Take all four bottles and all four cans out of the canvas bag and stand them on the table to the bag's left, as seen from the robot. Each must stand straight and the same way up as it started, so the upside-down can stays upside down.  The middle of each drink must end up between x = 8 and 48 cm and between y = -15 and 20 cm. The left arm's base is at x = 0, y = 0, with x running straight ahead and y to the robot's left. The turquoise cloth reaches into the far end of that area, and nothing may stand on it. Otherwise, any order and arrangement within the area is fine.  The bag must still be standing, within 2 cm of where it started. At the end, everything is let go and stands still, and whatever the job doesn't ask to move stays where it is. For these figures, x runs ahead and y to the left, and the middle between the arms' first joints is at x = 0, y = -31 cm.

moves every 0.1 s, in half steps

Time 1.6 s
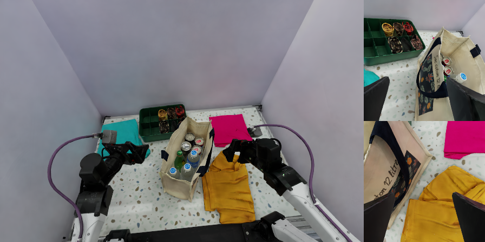C551 R555667343464547580592532523085 L455642336535513593588462472085

L514500497495510506495
L531500493493520509495
L549498489490532517490
L564488482492542521493
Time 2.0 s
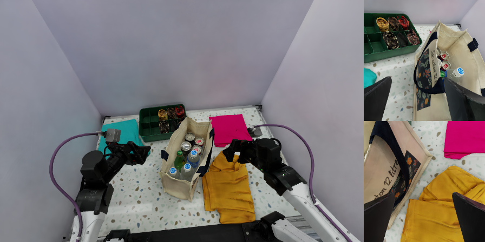C551 R555667343464547580592532523085 L459642335542518589587463467076

L568490480494548525489
L569494476493550527493
L569500474493550529490
L569494470495552528494
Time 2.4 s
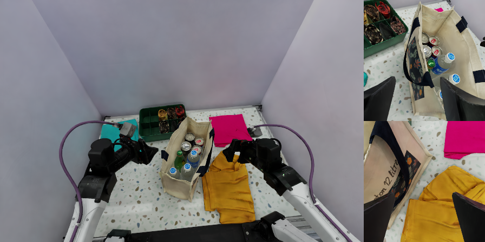C551 R555667343464547580592532523085 L469643334557530576581470450064

L567496470497552528491
L563500472497552528494
L563504470497552528493
L563504470499552528500
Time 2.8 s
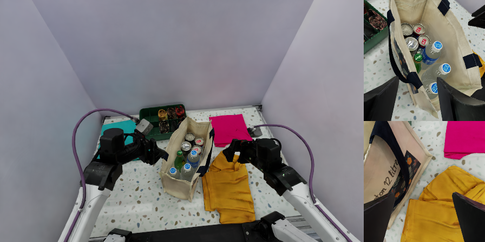C551 R555667343464547580592532523085 L479643332569540560571478433055

L561506470499552528495
L559508470501552526500
L557510469501554526500
L557512467503554526500
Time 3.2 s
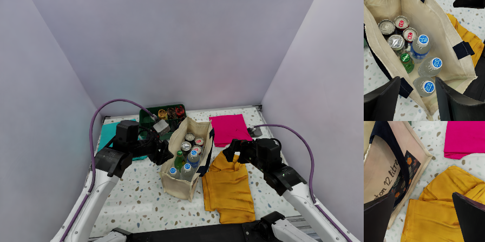C551 R555667343464547580592532523085 L488646330575551543556486419052

L557510467504554524500
L557512467504554524500
L551512469506552521500
L545510472504546518500
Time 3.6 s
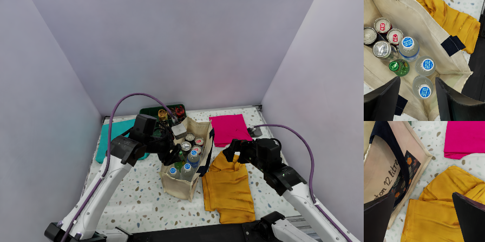C551 R555667343464547580592532523085 L497648327576560525537492407052

L535508471505540515500
L522500478503528508500
L518498480503526506500
L516496481503522506500
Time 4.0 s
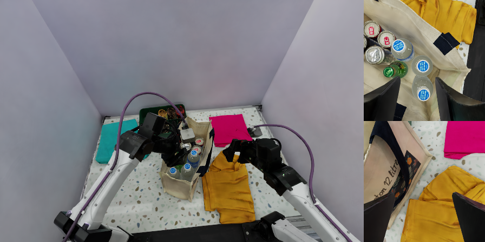C551 R555667343464547580592532523085 L501650325575565516525495403052

L520496484504524504500
L522498482503524506500
L520500484501522506500
L517498486502520504500
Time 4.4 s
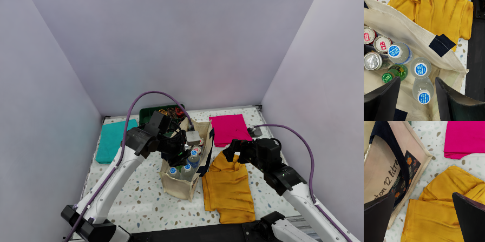C551 R555667343464548580592532523085 L504651324573567511517497401052

L513498487502518504500
L507496489502512502500
L505494488502510500500
L503492490502508500500
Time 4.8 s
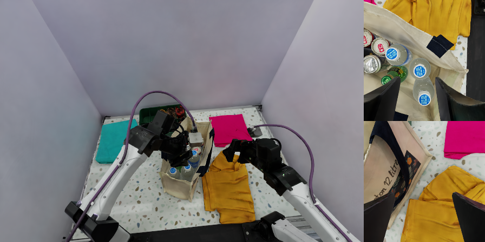C551 R555667343464548580592532523085 L505651324573568508513498401052

L503492490502506498500
L503492492
L503492492
L503492492
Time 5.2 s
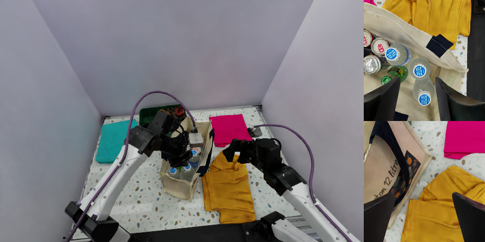C551 R555667343464548580592532523085 L505651324573568507512498401052

L503492492
L503492494
L502492496
L502492496
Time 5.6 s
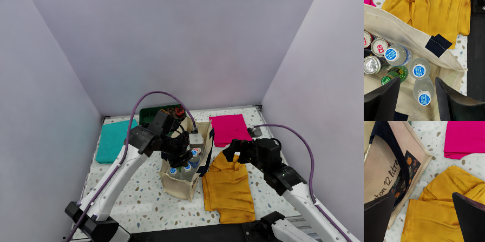C551 R555667343464548580592532523085 L505651323573568507511499401052

L502494496
L500496496
L500496498
hold
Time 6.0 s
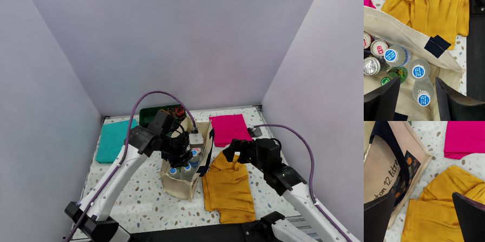C551 R555667343464548580592532523085 L506651323573568506510499401052

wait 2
L502520500
L504540502
L508570505
L513582509
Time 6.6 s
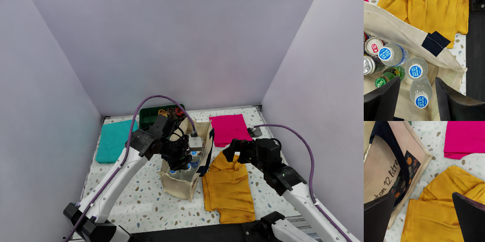C551 R555667343464548580592532523085 L505655322573568505510497401052

L517564514
L518552518
L516542520506498497500
L513546515
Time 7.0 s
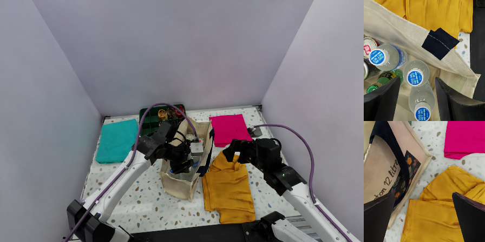C551 R555667343464548580592532523085 L507665322573568504509497400052

L509542513
L509538511
L507532511
L507530509
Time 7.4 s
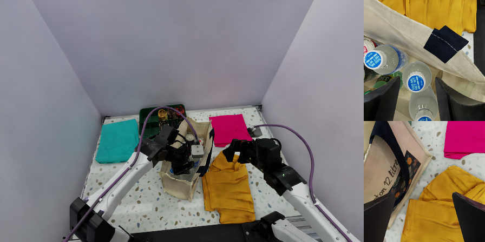C551 R555667343464548580592532523085 L508670323573568504508498400052

L505528509
L503528506
L503526506
L502526504
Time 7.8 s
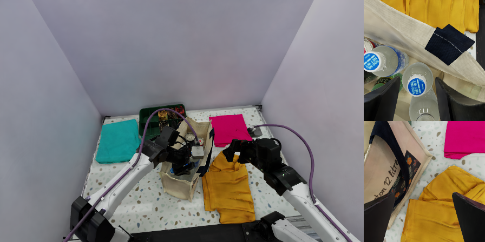C551 R555667343464548580592532523085 L508672323573568504508498400052

L502520504
L500516504
L500512504
L498512504
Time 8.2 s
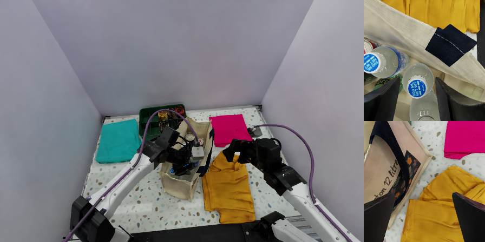C551 R555667343464548580592532523085 L509673323574567505508499400052

L498514502
L498514502
L498512502
L500506504
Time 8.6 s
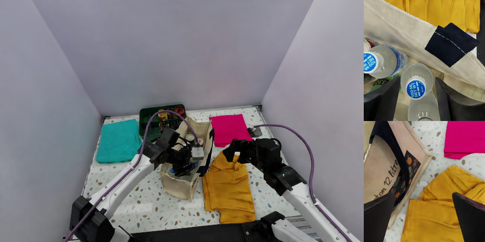C551 R555667343464548580592532523085 L509674323574567505509498400052

L500504504
L498502504
L496502502
L498502502
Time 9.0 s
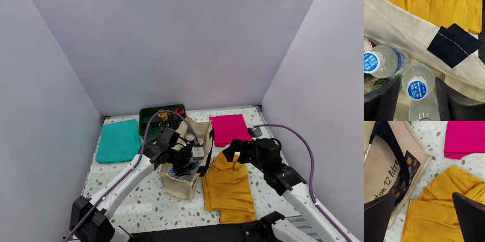C551 R555667343464548580592532523085 L509674324573568506510498401052

hold
hold
L498500500500500500487
L498502500500500500487
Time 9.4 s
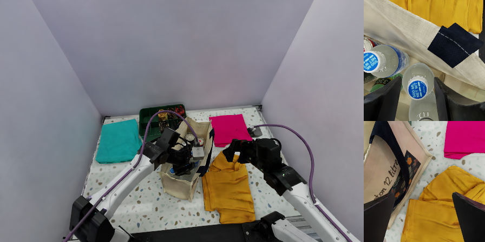C551 R555667343464548580592532523085 L509674324573568506510498401044

L500502500500500500460
L500502500500500500460
L500500500500500500470
L500500500500502500470
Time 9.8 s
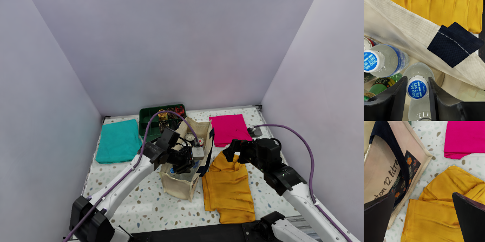C551 R555667343464548580592532523085 L509675324573568506510498401030

L511470507509504493470
L521438512516506483490
L519390512516504483490
L519344510516504483490
L519348510516504483490
L519340510513504485490
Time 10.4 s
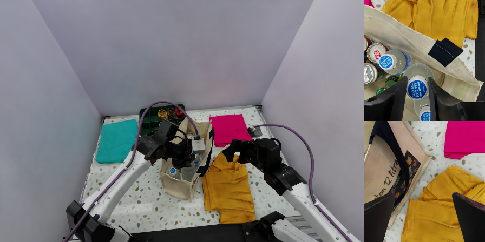C551 R555667343464548580592532523085 L509659325575566510511502401030

L514354501507504491490
L512336505505494490490
L510320505507484489490
L498330504508470485490
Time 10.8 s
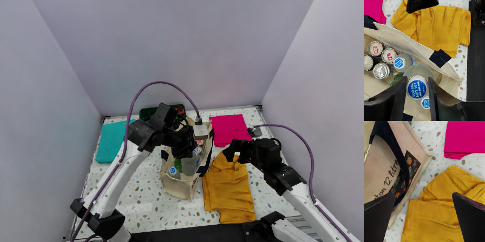C551 R555667343464548580592532523085 L510641326575565512514501401030

L491344505508460481490
L478370502508456477490
L470384497504454474490
L471390493509454471490
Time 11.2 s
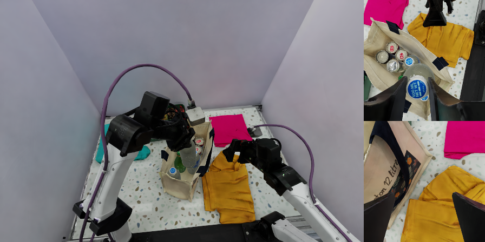C551 R555667343464548580592532523085 L506620326575559531536503407030

L471380493515454465490
L473370491524454460490
L469348485532454455490
L466336483539456451490
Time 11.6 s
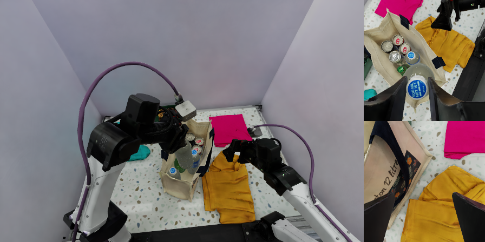C551 R555667343464548580592532523085 L501613322569555546555499417030

L478356494538468457490
L476356500540468458490
L461374510538466463490
L442382515537464467490
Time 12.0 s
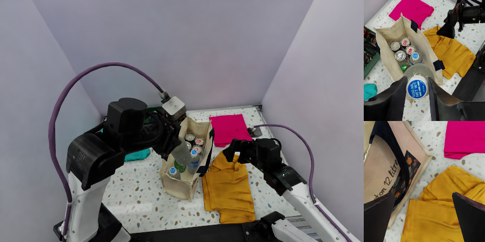C551 R555667343464548580592532523085 L497606320566549557566499425030

L422392515535462471490
L410400517533462475490
L406416521530460481490
L409428523526462484490
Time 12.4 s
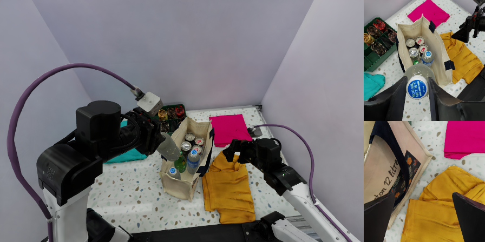C551 R555667343464548580592532523085 L484601320557545569578499437030

L412432520525464486490
L410432515527466489490
L408428513529466489490
L409424509533468489490
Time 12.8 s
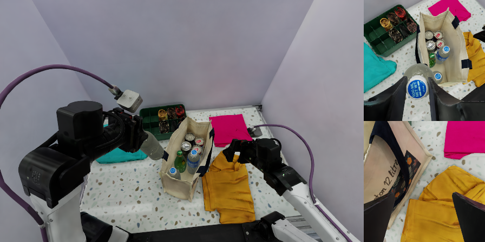C551 R555667343464548580592532523085 L468602323540548578590499455030

L410426511533470493490
L416430512533474495490
L428446521526478499490
L435458532522482500490
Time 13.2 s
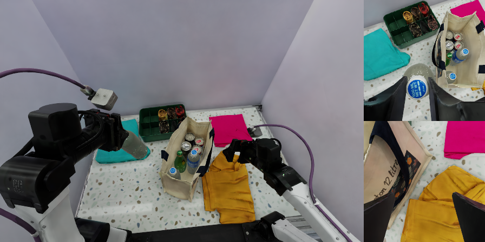C551 R555667343464548580592532523085 L452602324524548584596499473030

L442472541516486504490
L449484553512488505490
L454500564505490507490
L457506570503490506490
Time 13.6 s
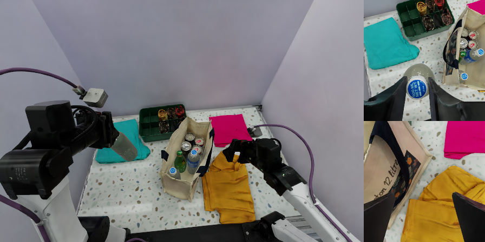C551 R555667343464548580592532523085 L443607327514555582599499484030

L453512572503490506490
L449516571503490506490
L441518567507488507490
L435510566515488508490
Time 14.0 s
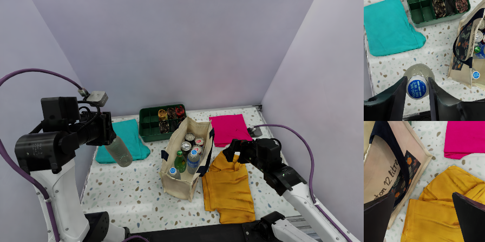C551 R555667343464548580592532523085 L437617331508566575600498491030

L432504562525488508490
L429490549535488509490
L430478541543488510490
L432470540545490512490
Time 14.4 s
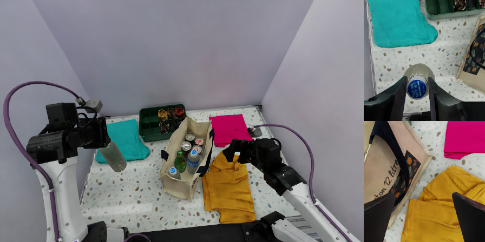C551 R555667343464548580592532523085 L425631334499571570600498503030

L429472545545490512490
L427478551541492514490
L425484553539490514490
L423484551539490516490
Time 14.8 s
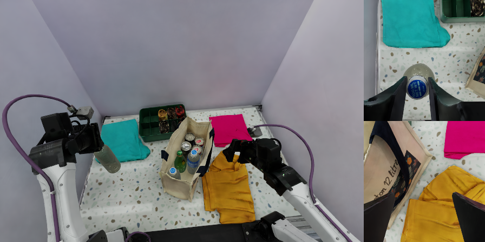C551 R555667343464548580592532523085 L416638334493570571599498511030

L423482549539490516490
L421478545540490518490
L419474546540490518490
L419474546540490520490
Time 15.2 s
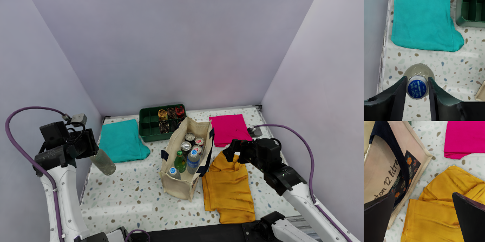C551 R555667343464548580592532523085 L404650336485569571597498522030

L419474546538492520490
L419474546538492522490
L425480547536494522490
L431488548536496524490
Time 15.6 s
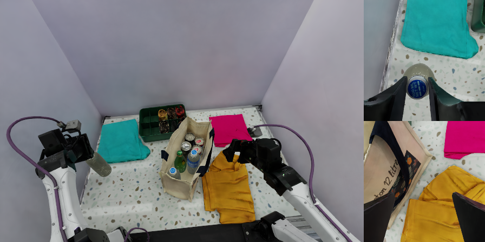C551 R555667343464548580592532523085 L395660336479568571595498530030

L443496547534500523490
L453502546534502523490
L464472545534504523490
L467452547536506524490
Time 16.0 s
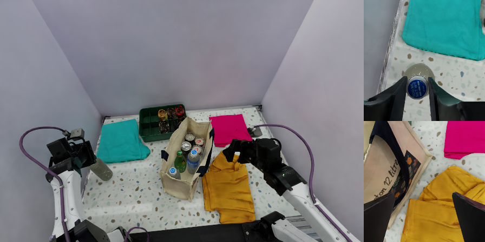C551 R555667343464548580592532523085 L392673336478569569595498532030

L469434547536506524490
L472444541532506521490
L479458532525506516490
L481458526521504514490
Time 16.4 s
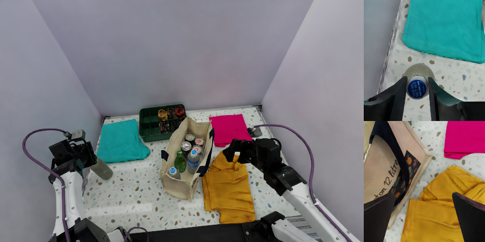C551 R555667343464548580592532523085 L391675337478567571595498532030

L484458525519504512490
L484462521515504511490
L486468519513504509490
L486474517511504509490
L489480513509504507490
L489484511508504505490
L491488509506504505490
L491490509506504505490
L491492509504504504490
L491492509506502505490
L491492509506502505490
L491492509504504504490
L491492509504504504490
L491492509504504504490
L491492509504502504490
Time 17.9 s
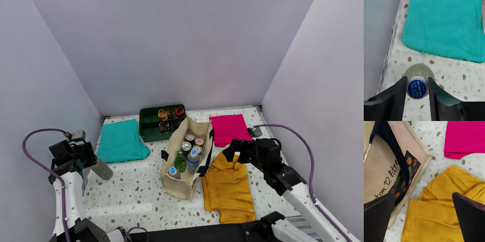C551 R555667343464548580592532523085 L392675337478567571595498531030

L491492509504502504490
L491492509
L491492507
L491492507
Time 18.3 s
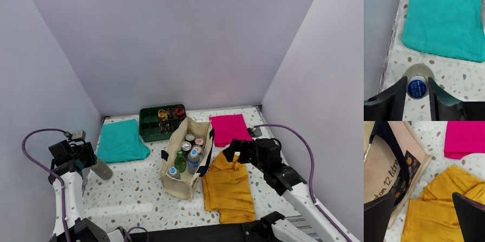C551 R555667343464548580592532523085 L391675337479567571595498530030

L493492507
L493492507
L493492505
L496492504
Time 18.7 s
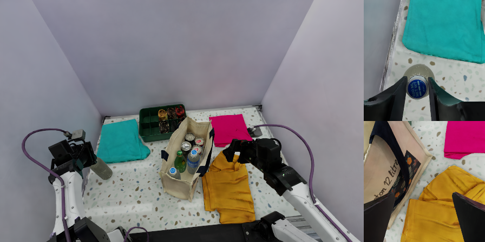C551 R555667343464548580592532523085 L391675338479566572596499529030

L496492502
L498492502
L498494502
L498492502
L498494502
L498494502
L498494502
L498494502
L498494502
L500494502
L500494502
L500494502
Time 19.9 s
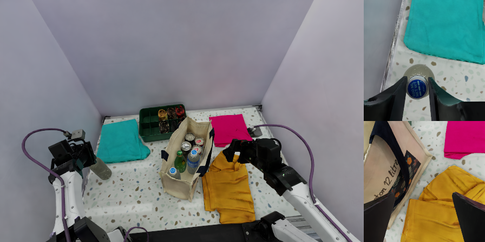C551 R555667343464548580592532523085 L390675338478566572595500530030

L502494502
L502494502
L502494502502500498520
L502494502502500498520
L502494502502500498519
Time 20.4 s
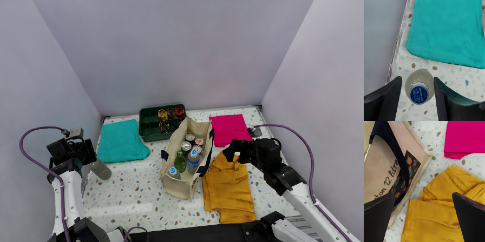C551 R555667343464548580592532523085 L389672339476563574595501530047

L511518491495500493500
L523506472487502489500
L528474462487502489500
L550452463487506489500
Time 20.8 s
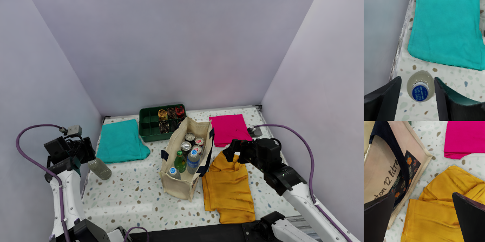C551 R555667343464548580592532523085 L389666340475561575595502530049

L568438466491512491500
L592466467489516491500
L607498470483520488500
L609518470481520488500
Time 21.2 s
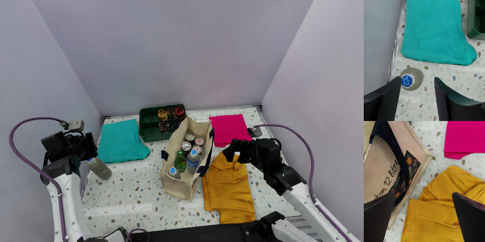C551 R555667343464548580592532523085 L400655338481559578598503522049

L603520472481518488500
L595516471483516490500
L593514471483514492500
L591512473482514494500
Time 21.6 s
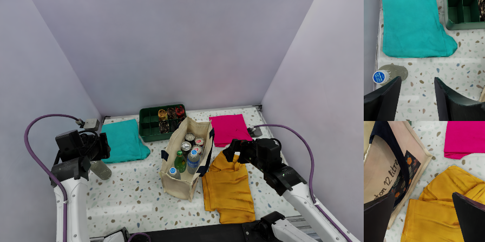C551 R555667343464548580592532523085 L416653337492561579600501509049

L589510472482512494500
L585508474484512496500
L583506474484510496500
L583506472484510496500
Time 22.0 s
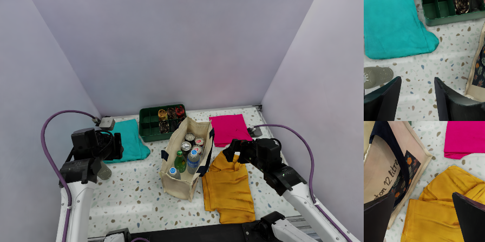C551 R555667343464548580592532523085 L429651337501562579600500499049

L581504474484510498500
L579506473484510498500
L577506473484510500500
L575508475484508500500
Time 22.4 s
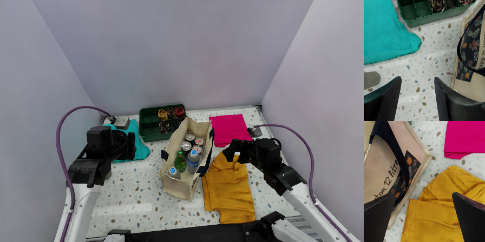C551 R555667343464548580592532523085 L446647335511562578599499486049

L575510477484508502500
L572514481482508504500
L572520483482508504500
L570522485481508506500
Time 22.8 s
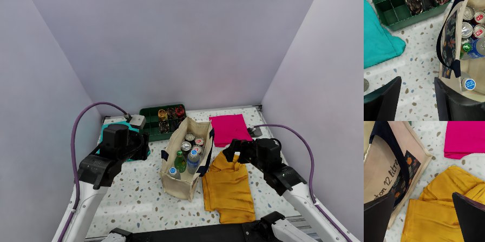C551 R555667343464548580592532523085 L459644334519562576597499477049

L570524483481508506500
L570524485483508506500
L572528487483508508500
L572530487485510509500
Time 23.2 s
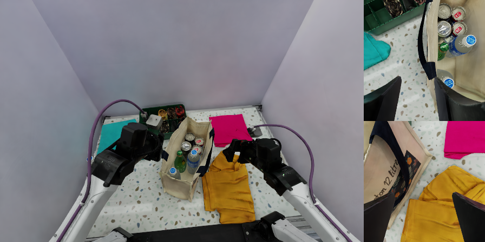C551 R555667343464548580592532523085 L475643332527564572594498466049

L572530487485510509500
L569534489487510509500
L569538491487510509500
L563556492489508511500
